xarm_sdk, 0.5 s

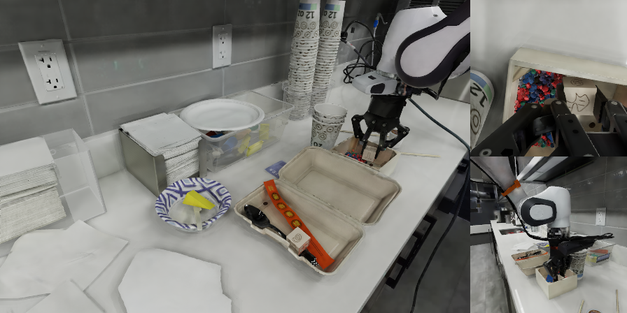R 432 -217 48, -1 0 -100, -100 8 1, 30. Camera 405 528 422, 44 -72 -53, -84 -54 4
arm.set_servo_cartesian([431.9, -216.8, 48.2, 179.4, -0.2, -94.4])
arm.set_gripper_position(292)

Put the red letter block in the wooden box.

arm.set_servo_cartesian([432.6, -216.7, 42.7, 179.8, -0.2, -94.5])
arm.set_gripper_position(0)
